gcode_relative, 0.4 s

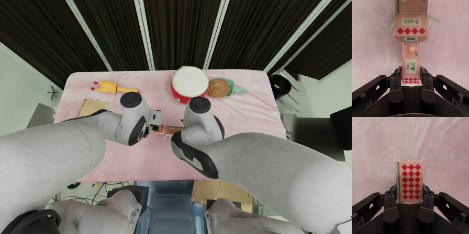R 373 -57 102, 0 0 -100, -100 2 0, 44. L 376 165 96, 0 0 -100, -100 2 0, 35. Camera 154 6 857, 37 2 -93, 8 -100 1

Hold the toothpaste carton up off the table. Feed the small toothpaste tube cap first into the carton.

T1 G91 G1 X0.0 Y0.0 Z0.0 A0.0 B0.0 C0.0 S4.2
T2 G91 G1 X0.7 Y-6.1 Z1.1 A0.0 B0.0 C0.0 S0.2
